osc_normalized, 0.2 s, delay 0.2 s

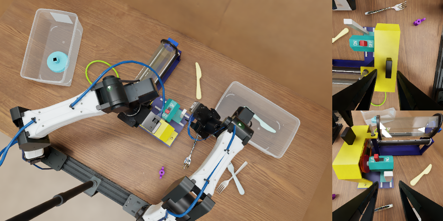R 413 -209 146, 7 74 -67, 99 -10 0, 44. L 317 -55 193, -4 -24 -97, -100 9 1, 40. Camera 271 -180 959, 14 8 -99, 49 -87 0

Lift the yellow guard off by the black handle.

[0.005, 0.000, 0.002, 0.001, -0.009, 0.001, 0.04, -0.004, -0.006, -0.059, -0.002, -0.005, 0.002, 0.15]
